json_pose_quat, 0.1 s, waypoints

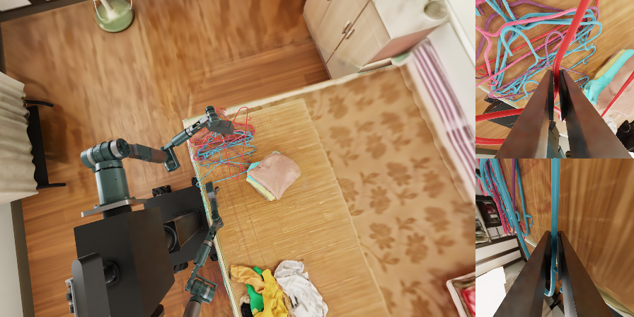R 261 233 38, -2 73 -68, -3 -68 -73, 5. L 445 485 205, 15 -21 -97, 85 -46 23, 5. Camera 425 119 1401, 5 17 -99, 96 -28 0
{"right": {"position": [0.261, 0.233, 0.038], "rotation": [0.399, -0.917, 0.012, 0.014], "gripper": 0.005}, "left": {"position": [0.445, 0.485, 0.205], "rotation": [0.130, 0.856, 0.501, 0.011], "gripper": 0.005}}

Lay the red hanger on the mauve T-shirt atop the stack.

{"right": {"position": [0.261, 0.232, 0.038], "rotation": [0.397, -0.918, 0.010, 0.017], "gripper": 0.000}, "left": {"position": [0.508, 0.392, 0.219], "rotation": [0.154, 0.813, 0.562, -0.003], "gripper": 0.000}}
